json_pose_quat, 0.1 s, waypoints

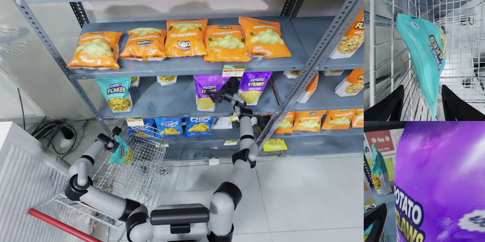R 687 -209 182, 55 83 8, 83 -54 -15, 89. L 480 388 -81, 28 3 -96, -48 -86 -17, 44. Camera -93 -9 1124, 52 -2 -86, -6 -100 -1
{"right": {"position": [0.687, -0.209, 0.182], "rotation": [0.396, -0.622, -0.274, -0.617], "gripper": 0.089}, "left": {"position": [0.480, 0.388, -0.081], "rotation": [0.051, -0.955, 0.260, -0.133], "gripper": 0.044}}

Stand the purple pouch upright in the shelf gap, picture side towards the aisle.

{"right": {"position": [0.676, -0.219, 0.175], "rotation": [0.395, -0.628, -0.277, -0.611], "gripper": 0.090}, "left": {"position": [0.487, 0.387, -0.120], "rotation": [0.049, -0.955, 0.261, -0.129], "gripper": 0.045}}
